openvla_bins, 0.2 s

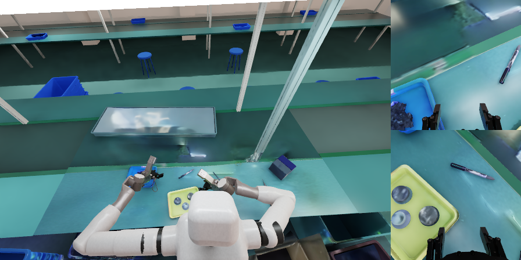R 51 388 1114, -49 25 83, 56 -63 53, 58. L -276 320 1175, 28 5 96, 92 28 -28, 63. Camera 1219, -3 -66 -75

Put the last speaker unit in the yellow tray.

done
